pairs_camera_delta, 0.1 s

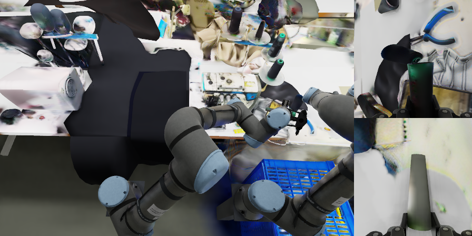R 856 35 1148, 27 49 83, -16 87 -46, 32. L 530 -26 1057, 49 -10 86, -19 96 21, 27. Camera 1067, -2 -47 -88

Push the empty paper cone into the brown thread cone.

R: position x=+0 y=+0 z=+0 grip=+7 | L: grip=-27
